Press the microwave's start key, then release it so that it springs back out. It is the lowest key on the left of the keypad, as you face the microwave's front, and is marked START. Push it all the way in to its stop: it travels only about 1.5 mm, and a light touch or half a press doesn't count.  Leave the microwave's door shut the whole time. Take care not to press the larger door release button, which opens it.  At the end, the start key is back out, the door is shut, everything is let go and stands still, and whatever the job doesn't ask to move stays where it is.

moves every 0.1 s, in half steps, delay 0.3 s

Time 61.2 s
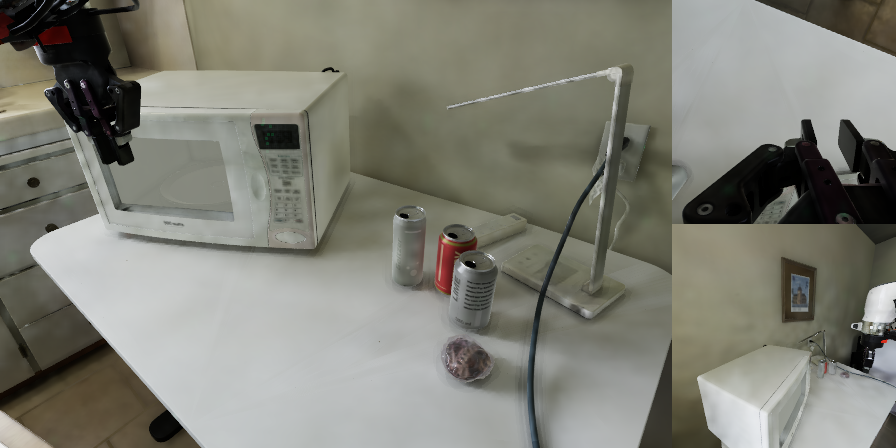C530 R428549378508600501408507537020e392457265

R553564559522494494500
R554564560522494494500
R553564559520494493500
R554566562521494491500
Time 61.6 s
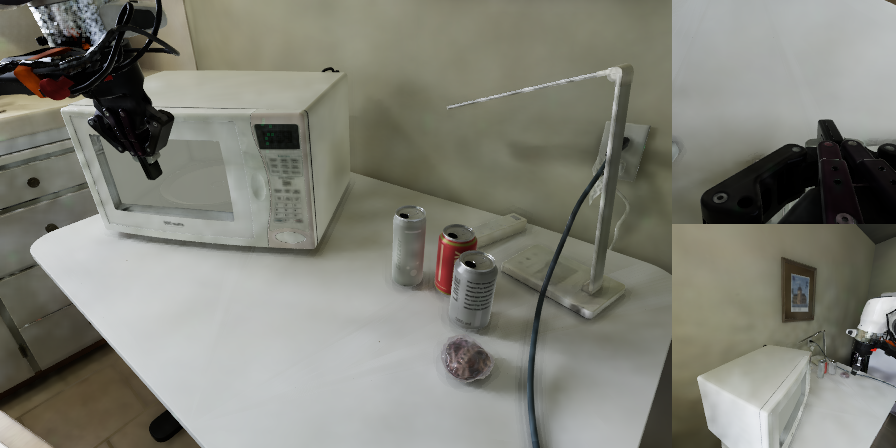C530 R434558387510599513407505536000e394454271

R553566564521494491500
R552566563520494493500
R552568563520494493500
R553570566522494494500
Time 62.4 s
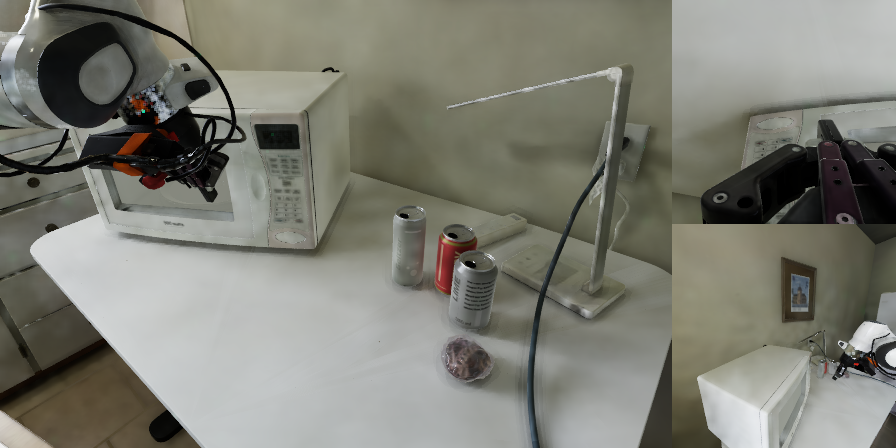C530 R446575404515592535406502534000e406449296

R536550561516494496500
R533542556513498497500
R532534552513498497500
R528526549513498497500
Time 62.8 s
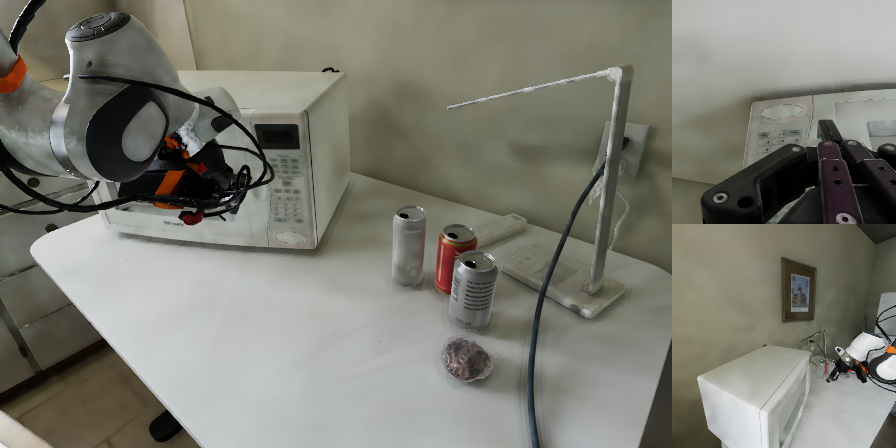C530 R453586412517587547405502532000e417451314

R528524543511498497500
R528520536509498496500
R525516531509498496500
R523512529509496496500
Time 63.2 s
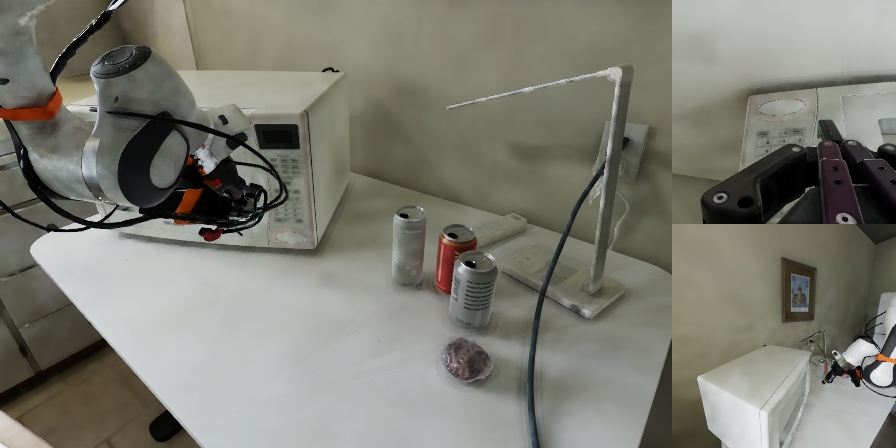C530 R455591418517584551405500532000e423455325

R522510526507496496500
R524510525507496496500
R522508525507496496500
R520504520505496495500
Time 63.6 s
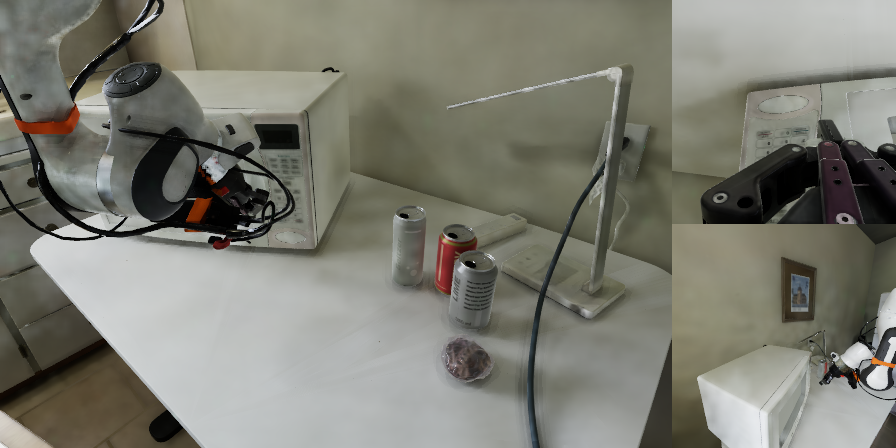C530 R457594421518582554405499532000e426458330

R517502515505496497500
R515498512
R513496512
R513494512
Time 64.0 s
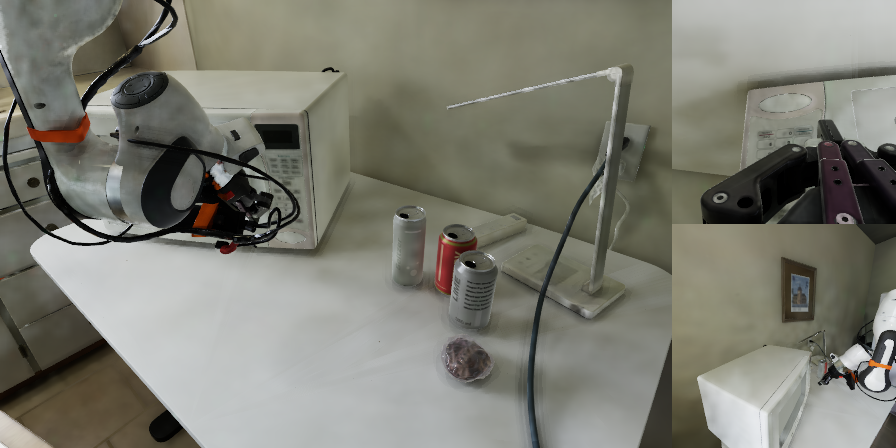C530 R458596423518581556405499531000e429460333

R511494511
R510496509
R507498506
hold
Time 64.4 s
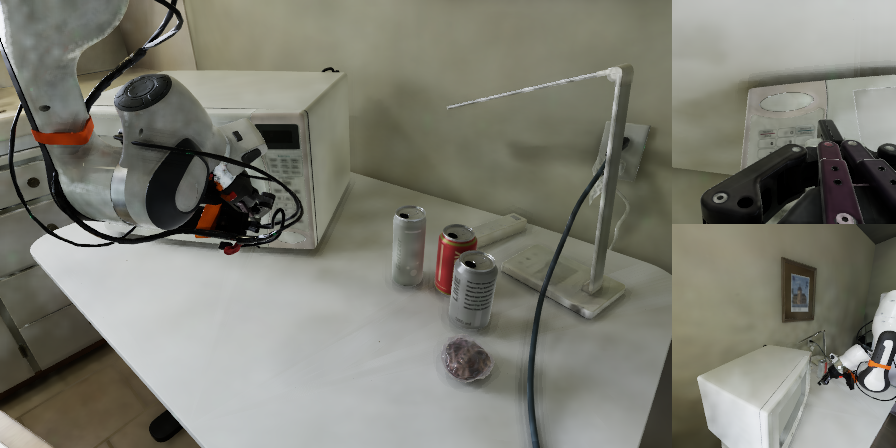C530 R459596423518580557405500530000e429461334

hold
hold
hold
hold
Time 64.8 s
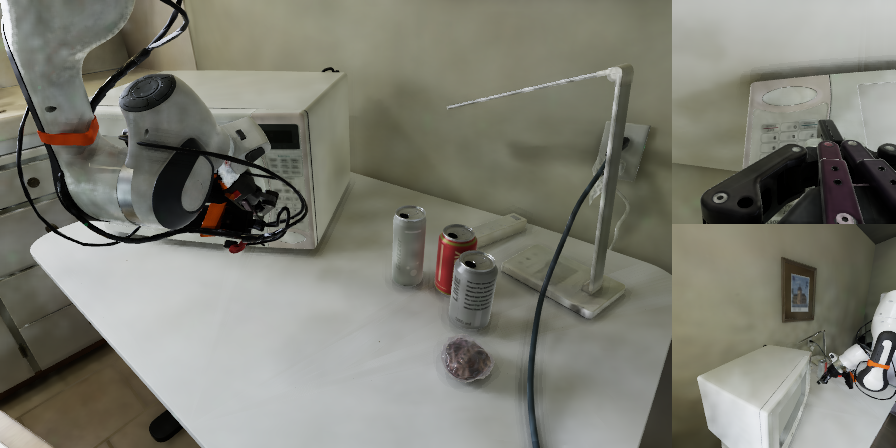C530 R460596424518580558405500530000e430462335

R507520514
R514536526
R520548534
R521552537
R518540527
R514532526
R512524524
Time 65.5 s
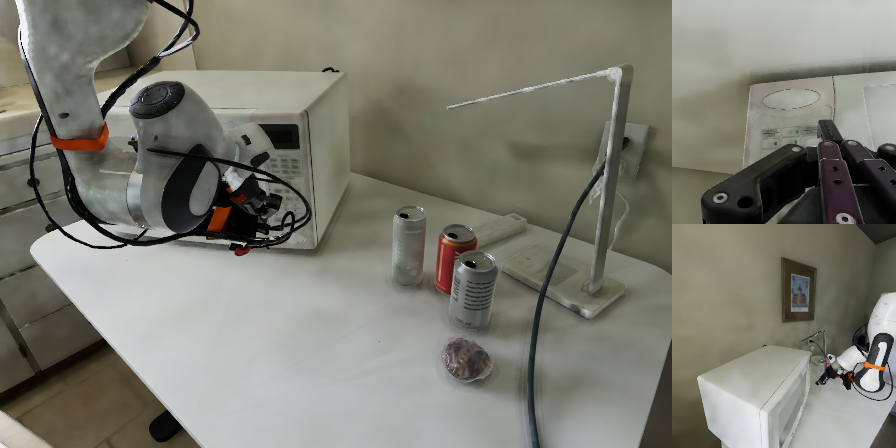C530 R461599427517580558405499530000e432464338

R510518523
R510516523
R509514521
R508514519
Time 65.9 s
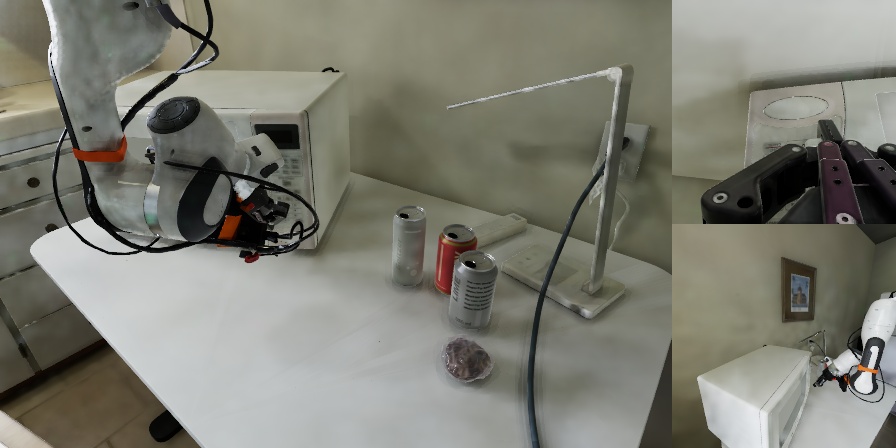C530 R463604430517580558405499530000e435469343

R506514518
R506514516
R503510511
R502506509
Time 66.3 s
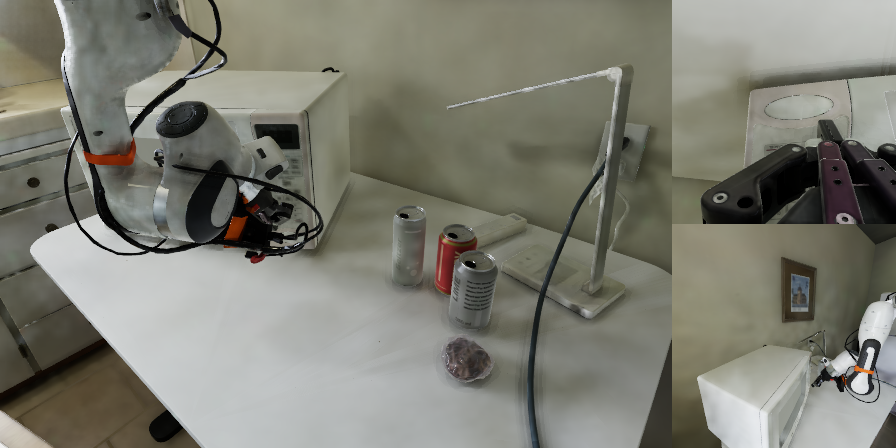C530 R465606433517580558405499530000e436471345

R501504504
hold
hold
hold
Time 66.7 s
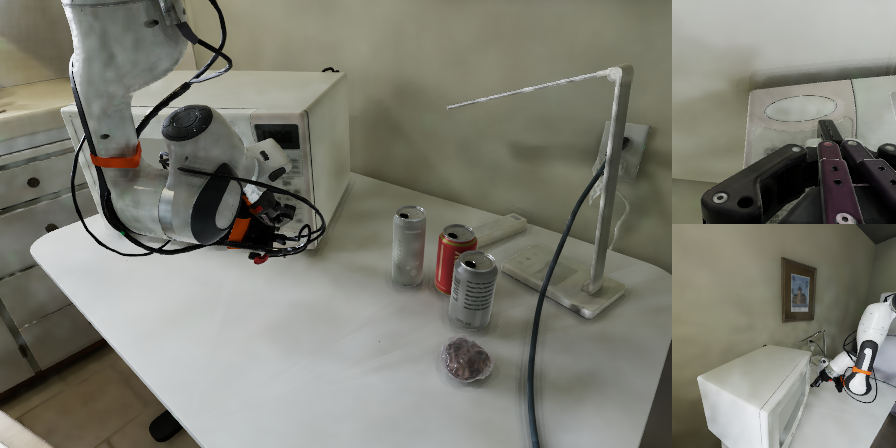C530 R465607434517580558405499530000e437472346

R500500508
R501500513
R502500517
R503502519
R504504516
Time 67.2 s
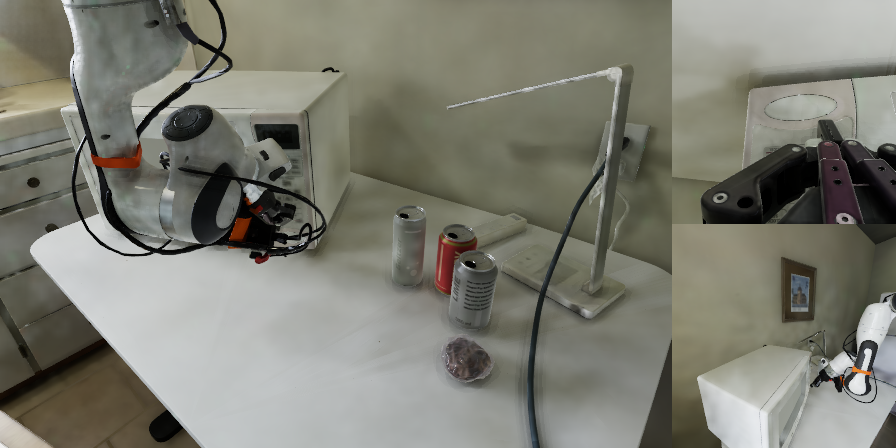C530 R465607435517579558404499529000e437473347

R504504509
R502504509
R502502509
R502502509
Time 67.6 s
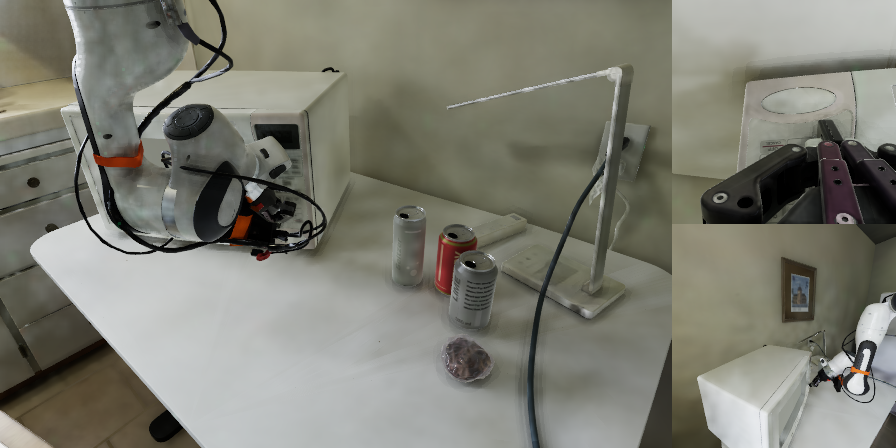C530 R465607437517579559404500529000e437473347

R502502509
R502500509
R502498509
R502496509
R502496509
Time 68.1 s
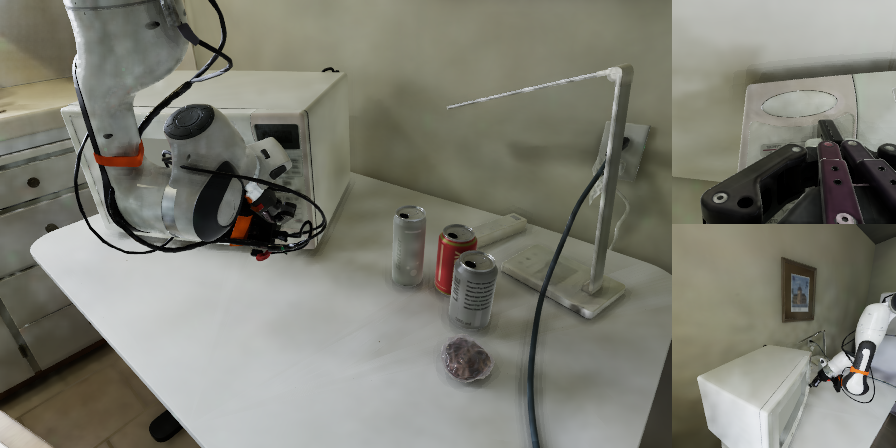C530 R465608437518580558404500530000e437473347

R502494509
R502494509
R502494509
R502494509
R498494491
R496494474
R487484447501500498540
R481474425501500498540
R475468408500500500540
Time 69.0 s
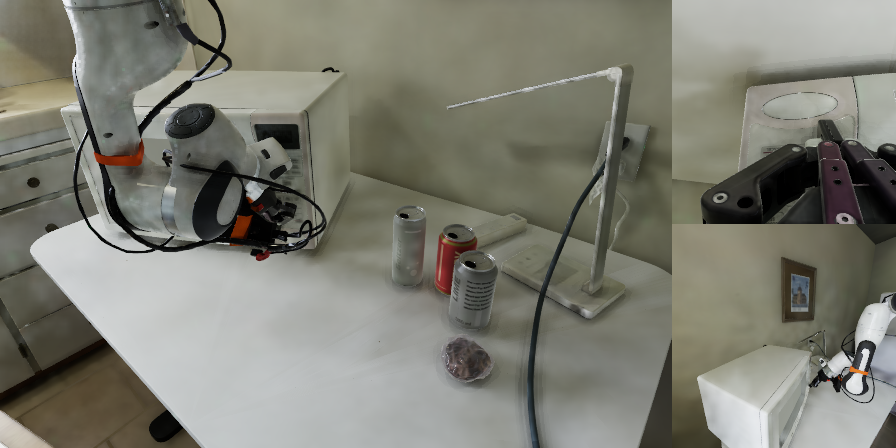C530 R465608437518580557405500530000e436473348

R468434392500502500540
R465402383500500500540
R471410399500500500540
R476432417499500502540
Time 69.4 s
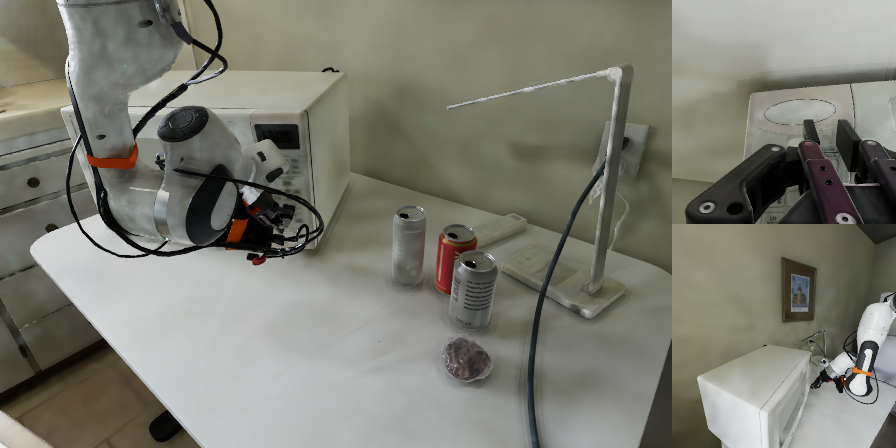C530 R464607432518580557405500530026e436471345

R479464432497500503538
R479486445497502505529
R481496454497502505519
R482500458497502505510
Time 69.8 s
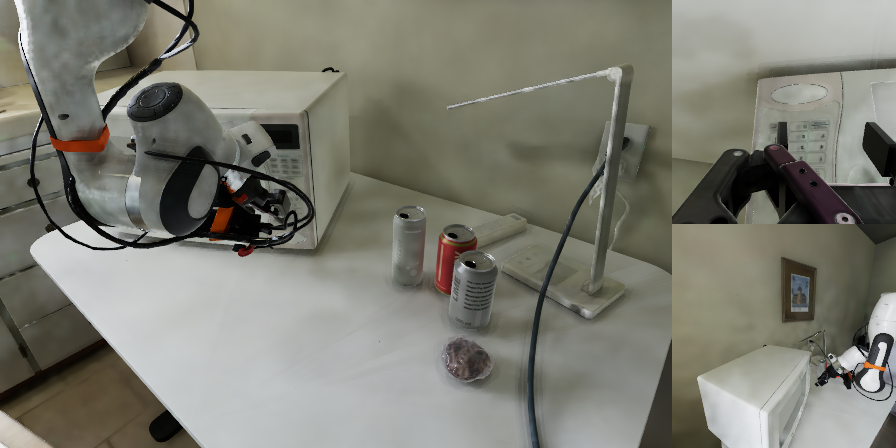C530 R463597426520578559405502530059e432463337

R484498465
R488496474
R491494485
R495496495
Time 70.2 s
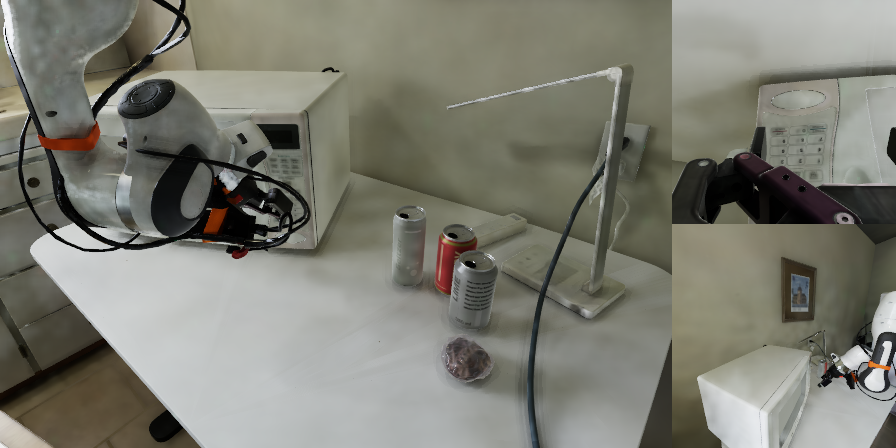C530 R462596421519579558405501530088e431461334

hold
R501502504
R503504505
R503504505
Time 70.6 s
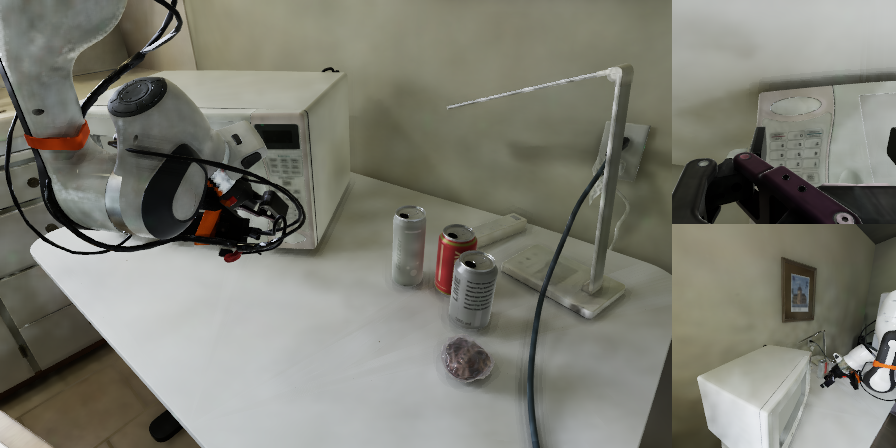C530 R460595418519580557405500531088e430460332

R503502505
R503502505
R503502505
R503502505
R503502505
R503502505
R503502505
R503504505
R501504504
R501504502
R499504502
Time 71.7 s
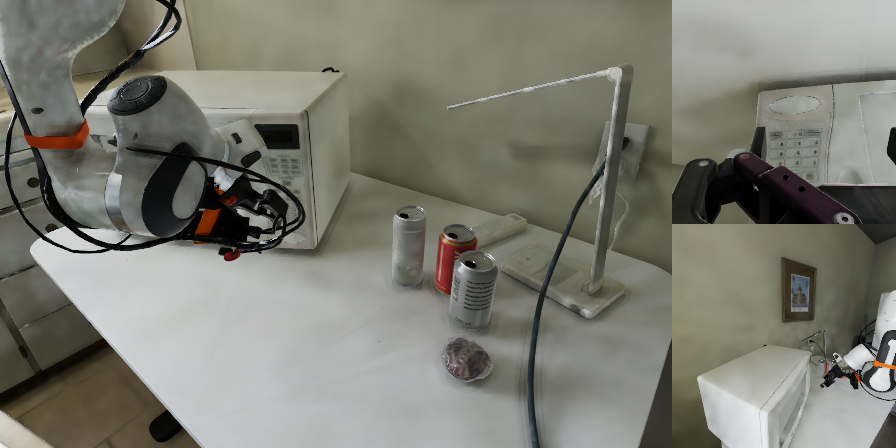C530 R460595418519580557405500530088e430460332

R500504500
hold
hold
hold
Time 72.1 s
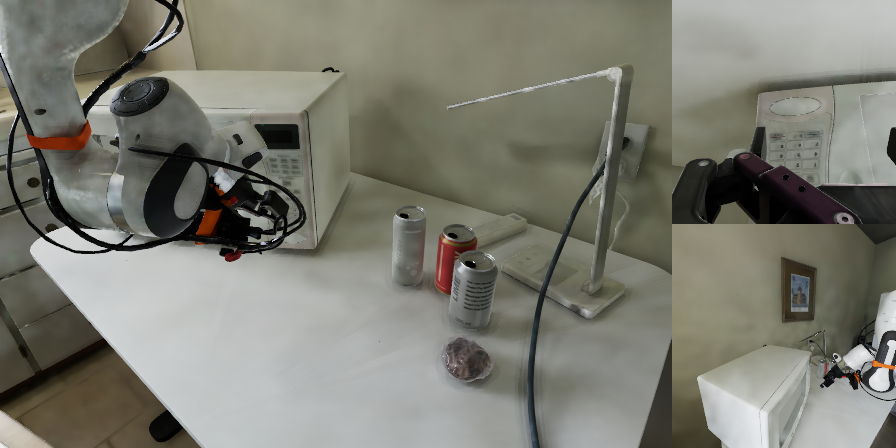C530 R460596419518580557405500530088e430460332

done
